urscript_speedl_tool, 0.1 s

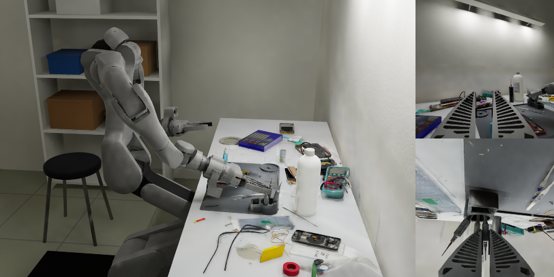R 210 753 1527, 91 42 5, -7 4 100, 13. L -2 665 1991, 88 -19 -43, -44 0 -90, 34. Camera 824, 0 34 94, 100 0 0

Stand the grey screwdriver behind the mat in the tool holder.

speedl(in_tool([-0.006, 0.004, 0.002, 0.00, 0.00, 0.00]), a=5) # right
rq_move(235) # right
speedl(in_tool([0.000, 0.000, 0.000, 0.00, 0.00, 0.00]), a=5) # left
rq_move(178) # left
